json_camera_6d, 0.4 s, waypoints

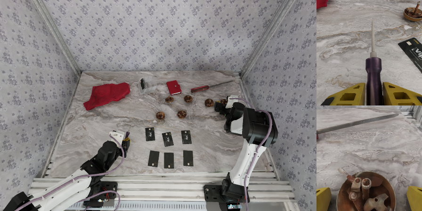R 416 -13 1026, 10 -55 83, 99 9 -6, 80. L -171 173 851, 31 -41 86, 94 24 -22, 17. Camera 868, 1 -54 -84
{"right": {"position": [0.416, -0.013, 1.026], "rotation": [0.043, -0.829, -0.557, 0.994, 0.093, -0.062], "gripper": 0.080}, "left": {"position": [-0.171, 0.173, 0.851], "rotation": [0.119, -0.879, -0.461, 0.943, 0.245, -0.224], "gripper": 0.017}}

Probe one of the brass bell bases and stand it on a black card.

{"right": {"position": [0.416, -0.013, 1.026], "rotation": [0.043, -0.829, -0.557, 0.994, 0.093, -0.062], "gripper": 0.080}, "left": {"position": [-0.171, 0.149, 0.812], "rotation": [0.206, -0.924, -0.324, 0.947, 0.272, -0.173], "gripper": 0.000}}
